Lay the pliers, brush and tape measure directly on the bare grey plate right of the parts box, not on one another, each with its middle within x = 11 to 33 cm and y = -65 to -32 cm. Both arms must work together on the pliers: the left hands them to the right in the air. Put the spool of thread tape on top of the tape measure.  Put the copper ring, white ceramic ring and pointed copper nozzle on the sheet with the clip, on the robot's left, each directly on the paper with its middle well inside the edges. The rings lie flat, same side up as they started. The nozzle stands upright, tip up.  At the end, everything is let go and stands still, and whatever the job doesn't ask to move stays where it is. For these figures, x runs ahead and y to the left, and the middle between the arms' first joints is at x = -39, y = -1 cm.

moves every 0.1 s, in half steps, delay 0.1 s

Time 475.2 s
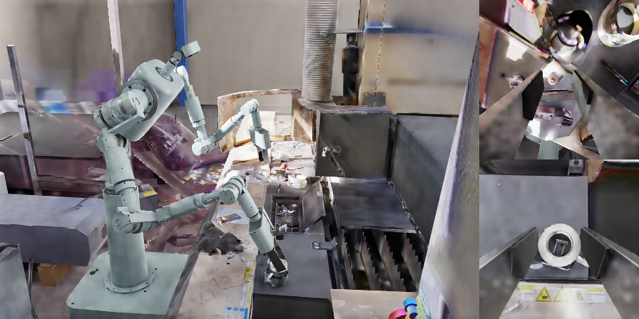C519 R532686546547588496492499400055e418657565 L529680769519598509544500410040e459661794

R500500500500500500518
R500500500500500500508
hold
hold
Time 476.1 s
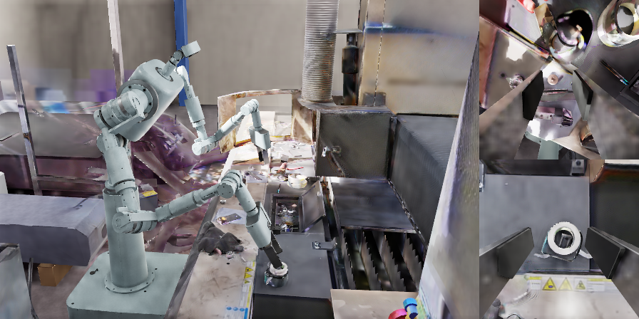C519 R528682551547588497495500400073e417657565 L529680769519598509544500410040e459661794

R438492596503464495500
R437498602503464495500
R436504606503464496500
R436502606503464495500
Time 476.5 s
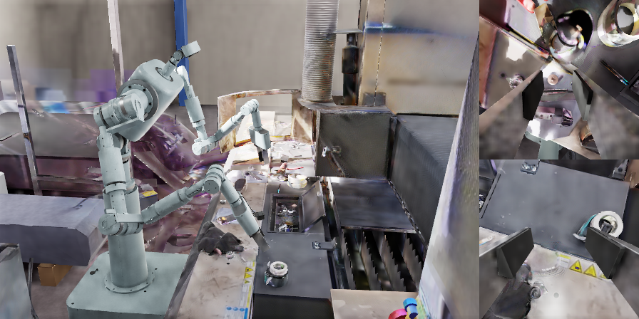C519 R516680571549586512521501402073e405660566 L529680769519598509544500410040e459661794

R436502606503464495500
R436504606503464496500
R436502606503464495500
R436502608503464495500
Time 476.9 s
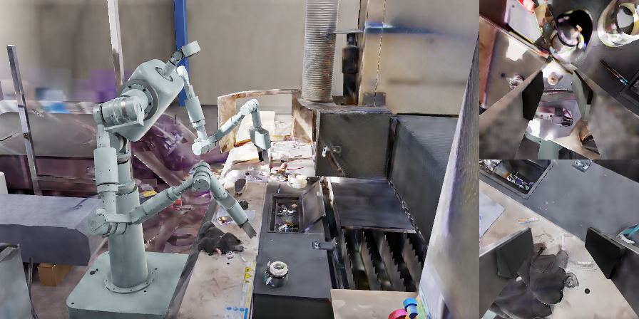C519 R505680590548584525544502410073e395662568 L529680769519598509544500410040e459661794

R436502608503464495500
R436502608503464495500
R436502608503464496500
R436502608503464496500
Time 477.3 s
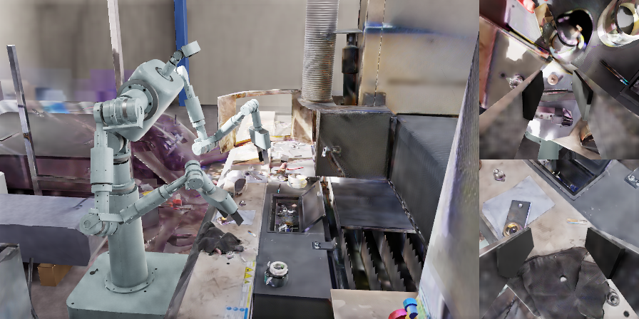C519 R490680616542581540569501428073e386664572 L529680769519598509544500410040e459661794

R446508595503466495500
R455514585503470495500
R475524556500484498500
R489532535
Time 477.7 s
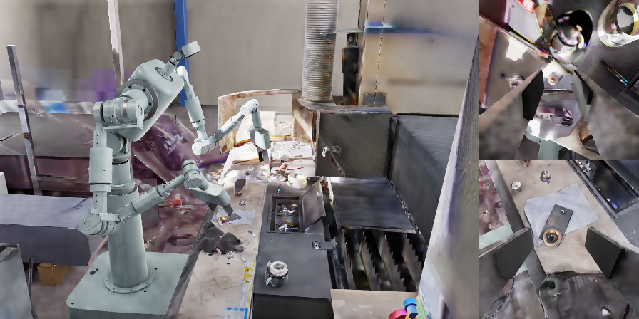C519 R480682635534579551584499445073e382665575 L529680769519598509544500410040e459661794

R497518516
R497506505
hold
hold
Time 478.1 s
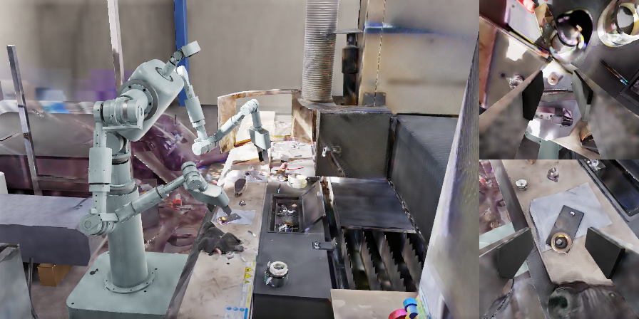C519 R479685639533579551585499447073e380666577 L529680769519598509544500410040e459661794

R507522504500500500488
R513546507500500500488
R508546510500500500495
R504536509
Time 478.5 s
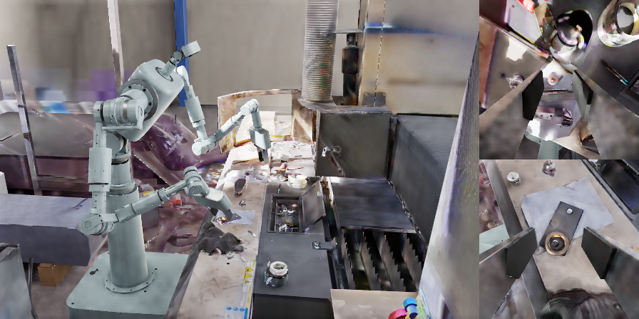C519 R481691639534579551584499446063e379666578 L529680769519598509544500410040e459661794

R501518506
R500504502
hold
hold
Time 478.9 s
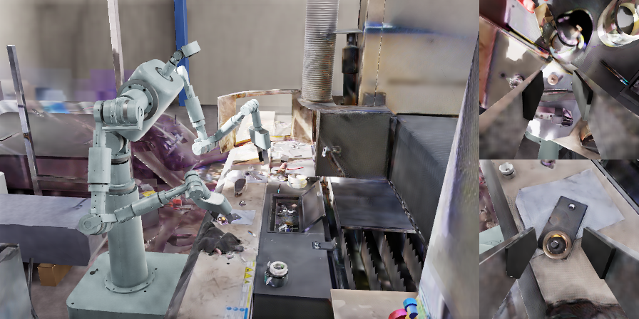C519 R481694640534579551584499446062e377666580 L529680769519598509544500410040e459661794

R500498500
R500496500
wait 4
R500500500500500500464
R498500500500500502464
R500500500500500500480
R502500500500500500488
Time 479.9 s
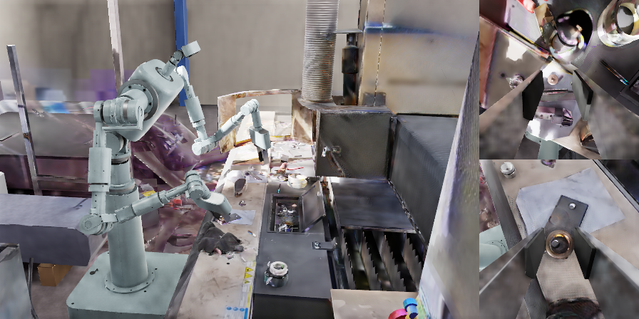C519 R481694640533579551584499446038e378666580 L529680769519598509544500410040e459661794

R500500500500500500489
R500500500500500500488
R499470504
R501440506
R507432538
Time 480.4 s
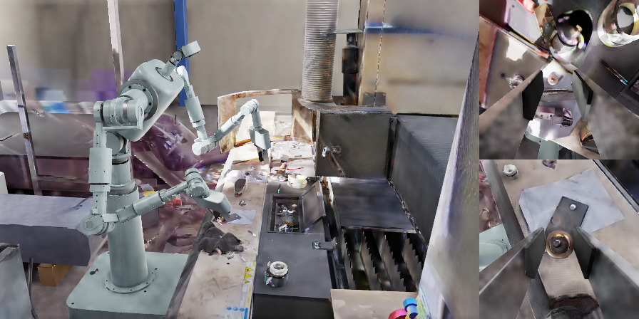C519 R481691641532580550584500446038e381667580 L529680769519598509544500410040e459661794

R511438565
R514460603502496498490
R518482624
R515492631
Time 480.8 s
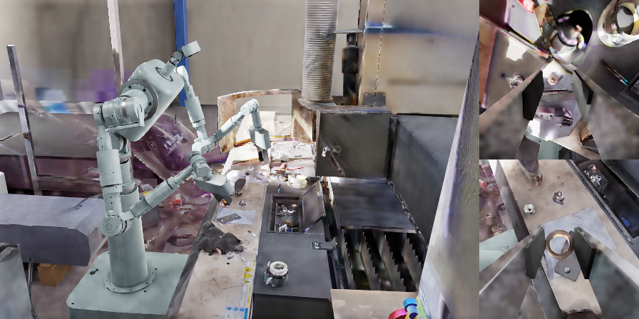C519 R483681653533579551584500446038e392670586 L529680769519598509544500410040e459661794

R514494633
R514496633500496498490
R514496633
R514496633e528496614
